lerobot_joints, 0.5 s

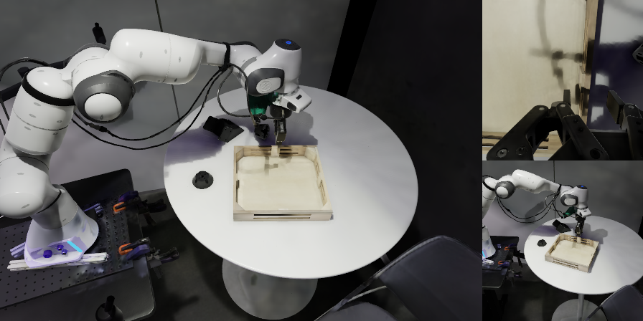R joints 0 37 0 -76 0 114 21, 732 2 98, 1 -1 -100, 34 94 -1, 44. Camera 341 -648 837, 24 61 -75, 93 -36 0
{"j1.pos": 0.3, "j2.pos": 36.5, "j3.pos": 0.1, "j4.pos": -76.3, "j5.pos": -0.3, "j6.pos": 113.9, "j7.pos": 21.0, "grip.pos": 53}

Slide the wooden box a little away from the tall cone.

{"j1.pos": 0.1, "j2.pos": 36.8, "j3.pos": 0.5, "j4.pos": -77.2, "j5.pos": 0.0, "j6.pos": 114.2, "j7.pos": 21.0, "grip.pos": 53}
